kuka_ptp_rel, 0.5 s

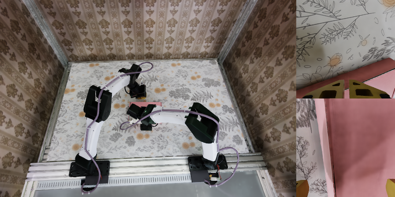R joints 60 112 73 -40 22 -30, 255 3 42, 42 -3 -91, 91 -5 42, 75. L joints -27 133 109 -55 25 -26, 399 18 50, -6 -45 -89, -5 -89 45, 0. Camera -146 25 935, 52 -3 -86, -5 -100 1

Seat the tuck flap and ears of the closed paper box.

R: PTP_REL {A1 -0.47, A2 0.59, A3 -0.71, A4 1.48, A5 -0.09, A6 -0.50}
R: GRIP(76.0)
L: PTP_REL {A1 -0.28, A2 0.54, A3 -3.11, A4 3.87, A5 0.14, A6 0.34}
